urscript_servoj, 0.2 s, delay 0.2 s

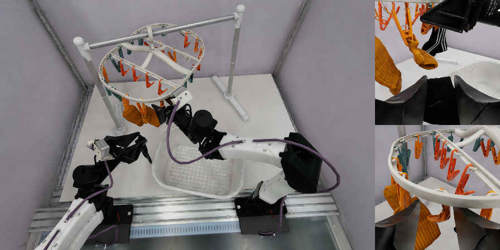R joints 58 83 53 45 16 -7, 299 59 341, 74 64 24, 65 -76 1, 43. L joints -18 23 3 45 29 -13, 203 146 265, 61 -71 37, -76 -65 1, 38. Camera -174 -26 881, 56 -1 -83, -5 -100 -3
servoj([1.0050, 1.4549, 0.9183, 0.7927, 0.2792, -0.1142]) # right
rq_move(130) # right
servoj([-0.3095, 0.4077, 0.0564, 0.7834, 0.5092, -0.2246]) # left
rq_move(145) # left

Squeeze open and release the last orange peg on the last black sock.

servoj([1.1368, 1.5215, 0.9673, 0.8466, 0.6590, -0.2121]) # right
rq_move(255) # left
